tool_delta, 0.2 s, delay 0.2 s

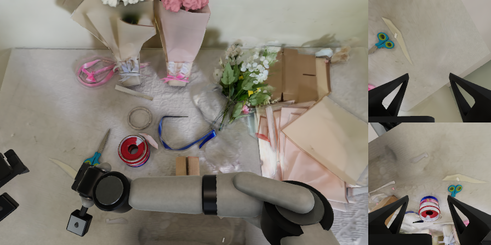R -178 650 59, 0 100 0, -93 0 36, 89. L -427 627 73, -1 100 0, -72 -1 -69, 88. Camera 764, 3 93 36, 100 -3 0

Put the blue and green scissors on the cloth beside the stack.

done
